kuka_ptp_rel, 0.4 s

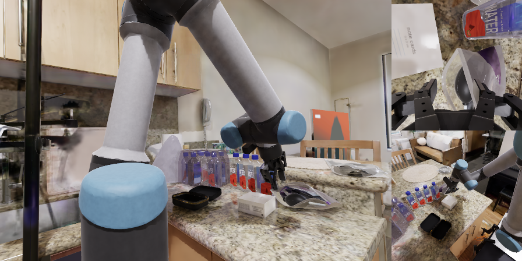R joints -189 -78 126 -162 -85 262, 559 67 106, 42 2 -91, 91 -2 42, 49. Camera -94 -283 280, 63 78 2, 78 -63 -4

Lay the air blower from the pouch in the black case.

PTP_REL {A1 0.21, A2 1.09, A3 2.98, A4 -10.74, A5 -3.63, A6 5.04}
